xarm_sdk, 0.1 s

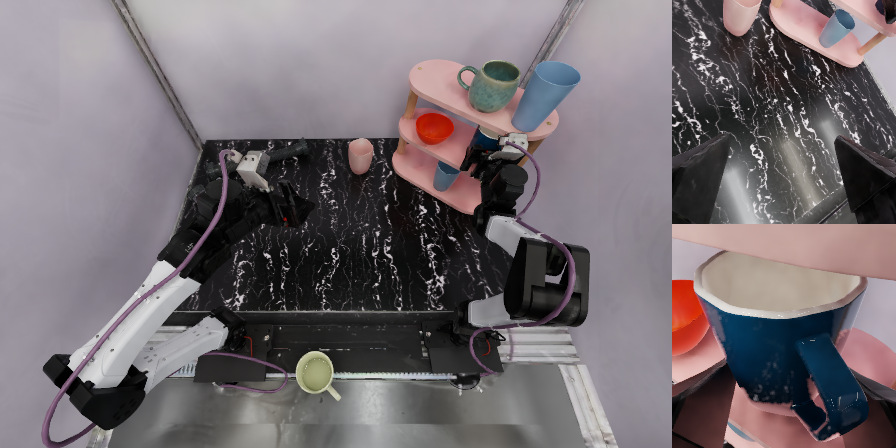R 442 -394 252, 98 -17 9, -17 -98 0, 75. L 246 115 311, 76 -57 -29, -44 -80 41, 87. Camera -136 21 855, 51 0 -86, -2 -100 -2
right.set_servo_cartesian([442.1, -394.2, 251.8, -0.1, -84.9, 170.1])
right.set_gripper_position(733)
left.set_servo_cartesian([246.1, 114.8, 311.4, 125.9, -59.9, 21.1])
left.set_gripper_position(850)

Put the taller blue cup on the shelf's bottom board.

right.set_servo_cartesian([435.6, -386.5, 249.5, 0.7, -85.2, 168.8])
right.set_gripper_position(510)
left.set_servo_cartesian([246.1, 114.8, 311.5, 125.8, -59.9, 21.1])
